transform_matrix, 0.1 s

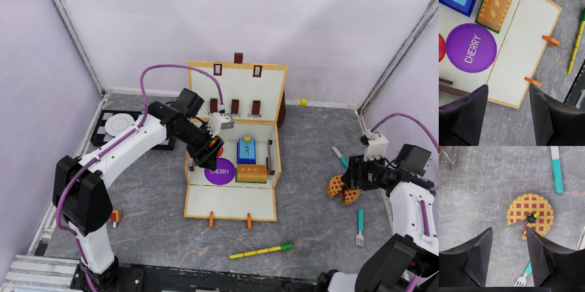R 332 -396 152, 67 24 -70, 28 -96 -5, 46. L 330 38 182, 6 -65 -76, -86 -42 29, 53. Camera -83 -12 884, 55 3 -83, 8 -100 2
right matrix: 0.685 0.283 0.671 0.332 0.164 -0.958 0.237 -0.396 0.710 -0.052 -0.702 0.152; gripper: 0.046
left matrix: 0.506 -0.860 0.061 0.330 -0.637 -0.420 -0.647 0.038 0.582 0.288 -0.760 0.182; gripper: 0.053

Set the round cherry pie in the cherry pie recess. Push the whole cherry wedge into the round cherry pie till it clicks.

right matrix: 0.680 0.281 0.677 0.334 0.188 -0.960 0.209 -0.421 0.709 -0.015 -0.706 0.135
left matrix: 0.600 -0.795 0.085 0.318 -0.622 -0.531 -0.575 0.071 0.503 0.292 -0.814 0.205; gripper: 0.052
